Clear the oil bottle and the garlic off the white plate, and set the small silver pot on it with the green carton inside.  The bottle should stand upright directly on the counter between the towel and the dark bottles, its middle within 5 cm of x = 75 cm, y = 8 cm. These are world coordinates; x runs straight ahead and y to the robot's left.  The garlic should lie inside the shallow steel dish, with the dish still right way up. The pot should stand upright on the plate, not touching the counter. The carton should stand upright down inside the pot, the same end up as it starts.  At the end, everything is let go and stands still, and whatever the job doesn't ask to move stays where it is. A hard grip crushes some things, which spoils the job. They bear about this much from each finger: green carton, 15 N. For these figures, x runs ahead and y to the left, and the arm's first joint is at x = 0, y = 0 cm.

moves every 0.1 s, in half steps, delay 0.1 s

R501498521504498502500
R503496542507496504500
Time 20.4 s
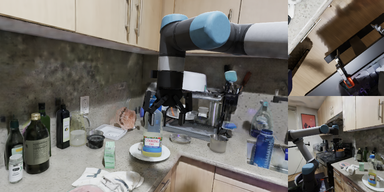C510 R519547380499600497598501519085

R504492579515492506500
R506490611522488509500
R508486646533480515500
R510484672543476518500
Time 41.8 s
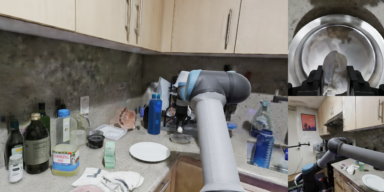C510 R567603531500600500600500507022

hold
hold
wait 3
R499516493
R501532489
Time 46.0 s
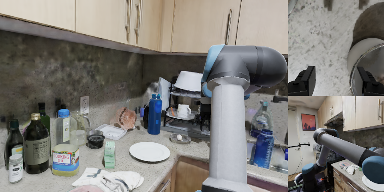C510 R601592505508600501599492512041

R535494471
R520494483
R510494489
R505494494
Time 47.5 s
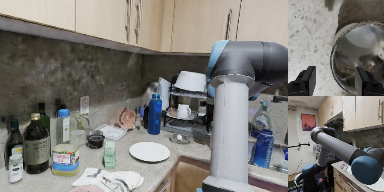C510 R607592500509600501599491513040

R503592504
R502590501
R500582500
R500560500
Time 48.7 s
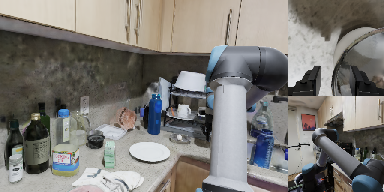C510 R607606500509600501599491513030

hold
hold
hold
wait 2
R500498500500500500470
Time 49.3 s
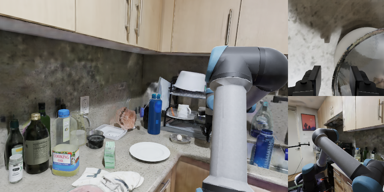C510 R607607500509600501599491513030

R500498500500500500470
R500498500500500500470
hold
R500498500500500500483
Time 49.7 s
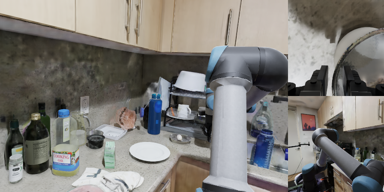C510 R607607500509600501599491513011

R500498500502500501495
R497476501502500501495
R494454499502500501495
R465430493
R438410488
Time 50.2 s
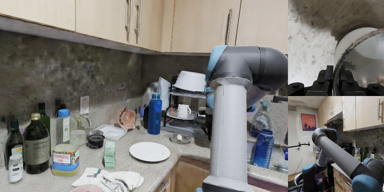C510 R607605500509600501599491513006

R392422478
R351438470
R322460464
R303478459
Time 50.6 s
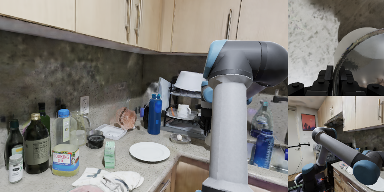C510 R596596498509600501599491512006

R296488455
R292494453
R290496452500502500495
R289496451
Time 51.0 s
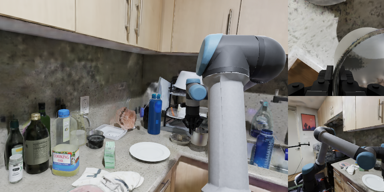C510 R572594493509600502599491512006

R289498451
R290498450
R290498450
R289498451
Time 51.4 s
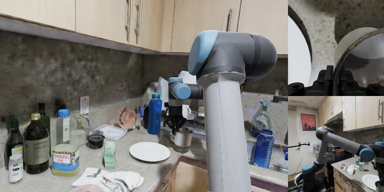C510 R547594488509600501599491511006

R298500454500502500495
R306500456
R329504461
R347506466
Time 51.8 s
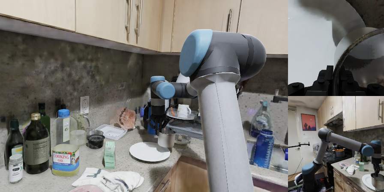C510 R523594483509600502599491511006

R377510472
R401516478
R433514486
R458512490
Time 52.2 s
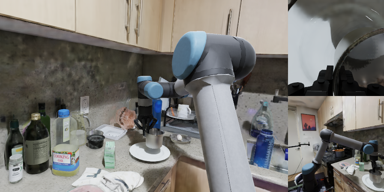C510 R508594479509600502599491510006

R476508494
R486506497
R492504498
R494504499
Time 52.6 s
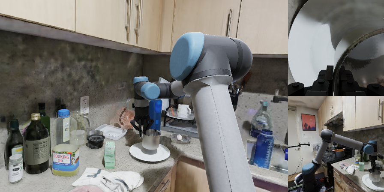C510 R504595478509600501599491510006

R496502500
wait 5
R500516500
R500530500
R501544498
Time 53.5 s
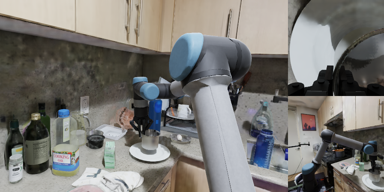C510 R503596478509600501599491511006

R501556498
R501552498
R501546498
R502534496
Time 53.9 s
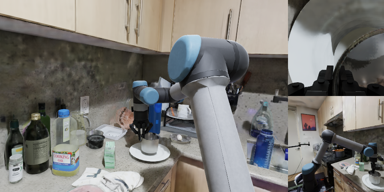C510 R503601479508600502599491511006

R502522496
R502514496
R502508496
R502506496
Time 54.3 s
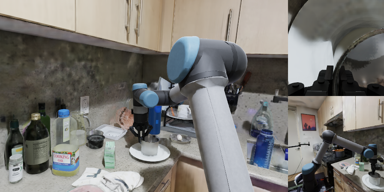C510 R503604479508600502599491511006

R502506496
R501504498
hold
hold
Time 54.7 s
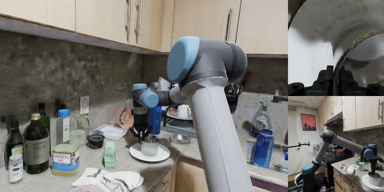C510 R503605478509600502599491511006

hold
R500500500500500500525
R500500500500500500525
R500500500500500500525
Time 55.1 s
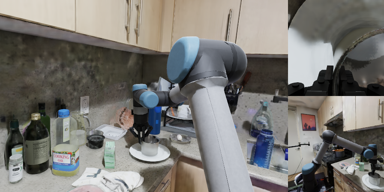C510 R503605478509600501599491511006

R500500500500500500525
R500500500500500500514
hold
hold
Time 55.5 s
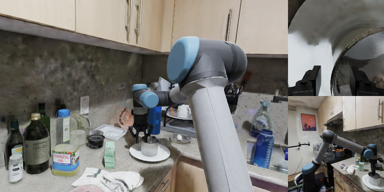C510 R503605478509600501599491511030

R500478500
R500456500
R491416491
R481382484
R446378452501502503512
R415386425501502507512
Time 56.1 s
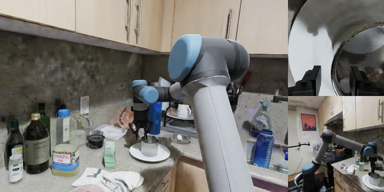C510 R503598477509600501599491511030

R383414395500502509526
R363442377501502512526
R358462370501502512527
R358478370501502512525
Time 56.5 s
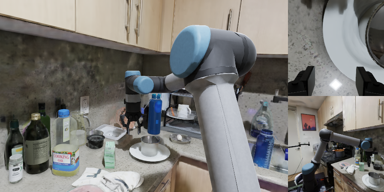C510 R490588466506600500599494510048

R373486380499502511518
R386490394500502509516
R407490414501502507506
R424492429500502504505
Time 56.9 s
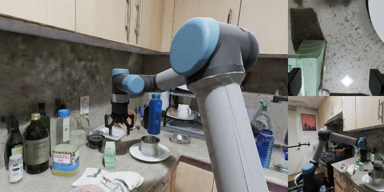C510 R474586452502600500600498509069

R449492451
R468492470
R482492482
R491492491
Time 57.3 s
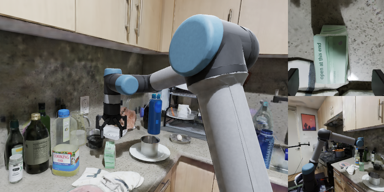C510 R467586445500600500600500508072

R496492495
R497492496
R498492499
R500494500
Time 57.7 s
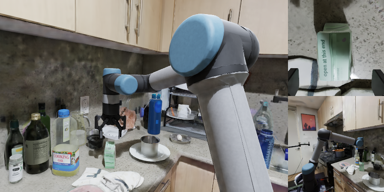C510 R467586445500600500600500508072

R500496500
hold
hold
hold
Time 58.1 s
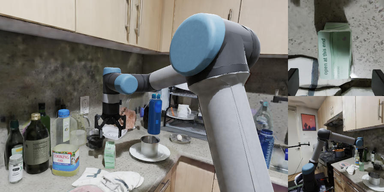C510 R467585444500600500600500508072

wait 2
R498522508
R496544516
R497570519
R497594519500502500500
R500592513
R502586510
